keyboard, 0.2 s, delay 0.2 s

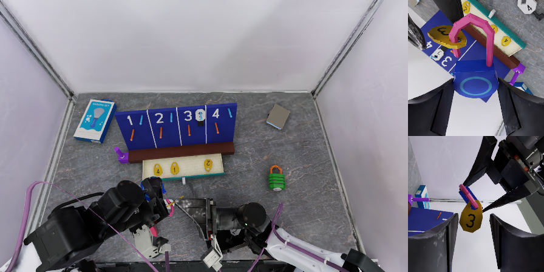R -55 627 123, -99 -11 -4, 11 -98 -17, 48. L -133 614 160, 42 81 41, -72 57 -38, 62. Camera 877, 1 88 47, 100 -1 0

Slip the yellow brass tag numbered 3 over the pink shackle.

R> d12 r3 w1 k2 j1 x43 L> a12 f8 s6 k3 q3 j2 x41
